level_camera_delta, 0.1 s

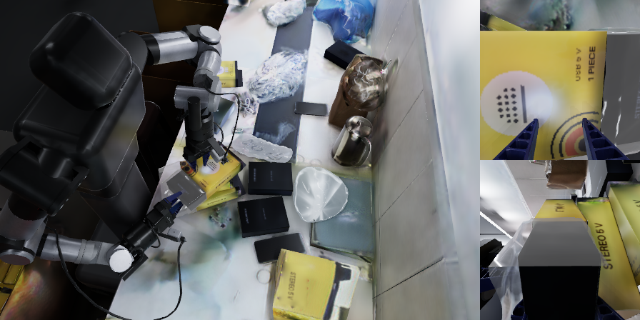R -190 1019 522, 70 0 71, 1 100 -1, 50. L -139 974 610, -3 97 -25, -69 -21 -69, 42. Camera 1159, 0 84 55, 100 0 0

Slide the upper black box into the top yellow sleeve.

R512499510500500500458 L500500500500500500499
